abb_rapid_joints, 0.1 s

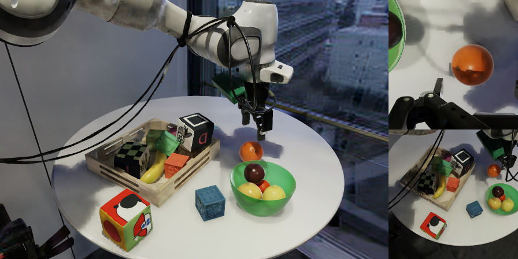R joints 2 54 -18 -64 18 121 12, 786 -121 110, 9 -1 -100, 46 89 4, 88. Camera 184 -486 492, 62 62 -48, 71 -70 0
MoveAbsJ [2.4,54.0,-18.3,-63.5,17.7,120.8,11.9], vmax, fine, tool0;
g_MoveTo 88.1;

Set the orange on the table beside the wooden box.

MoveAbsJ [2.6,53.8,-18.6,-63.5,17.5,120.7,12.1], vmax, fine, tool0;
g_MoveTo 88.2;
